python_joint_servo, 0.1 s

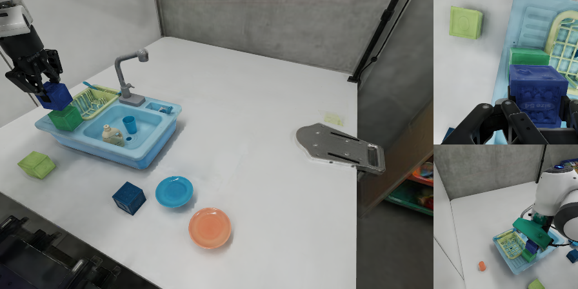R joints 18 19 10 -128 -5 146 107, 490 258 216, 1 1 -100, 97 26 1, 46. Camera 205 -344 543, 64 27 -72, 40 -91 2
arm.servo_j([0.308, 0.326, 0.175, -2.226, -0.079, 2.555, 1.861])
arm.gripper.move(0.046)

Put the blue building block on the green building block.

arm.servo_j([0.332, 0.334, 0.174, -2.205, -0.087, 2.524, 1.915])
arm.gripper.move(0.006)
